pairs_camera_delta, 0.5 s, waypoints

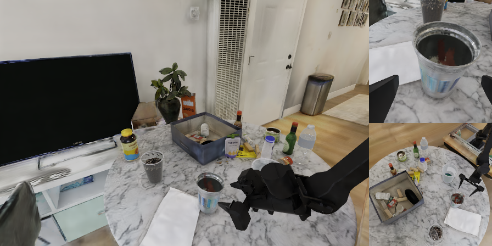R 137 226 565, -69 18 70, 60 -40 69, 85. Camera 574, -3 -90 -44

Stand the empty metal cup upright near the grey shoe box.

position x=-40 y=+11 z=+52 rotation rx=-4.5 ry=+3.9 rz=+3.8 grip=+1
